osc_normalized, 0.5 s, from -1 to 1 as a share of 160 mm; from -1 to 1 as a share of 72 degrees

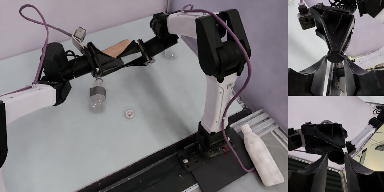R 344 -152 201, 8 94 -33, -87 -9 -48, 29. L 340 -131 203, 10 -99 -4, -47 -8 88, 29. Camera -119 -2 700, 50 -25 -83, -44 -90 0

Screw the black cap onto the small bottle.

[0.011, -0.012, 0.003, 0.004, 0.003, -0.008, -0.99, 0.001, 0.004, 0.004, 0.000, -0.002, -0.001, 1.00]
